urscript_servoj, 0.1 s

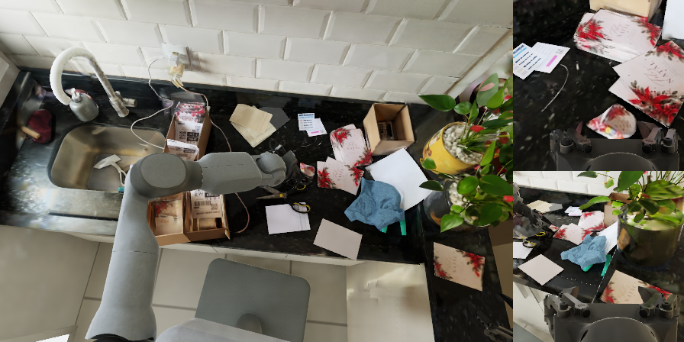R joints 54 -43 -66 94 36 -27 -80, 283 -577 400, 70 39 -60, 46 -89 -3, 89. L joints 150 78 -83 -71 -111 16 -11, 637 -89 183, 47 -44 -76, -68 -73 0, 83. Camera 173 0 1198, 38 9 -92, 22 -97 0
servoj([0.9512, -0.7544, -1.1496, 1.6381, 0.6319, -0.4689, -1.3966]) # right
rq_move(0) # right
servoj([2.6219, 1.3694, -1.4435, -1.2365, -1.9396, 0.2878, -0.1905]) # left
rq_move(18) # left

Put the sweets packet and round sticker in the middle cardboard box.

servoj([2.6256, 1.3728, -1.4432, -1.2267, -1.9317, 0.2880, -0.1789]) # left
rq_move(120) # left
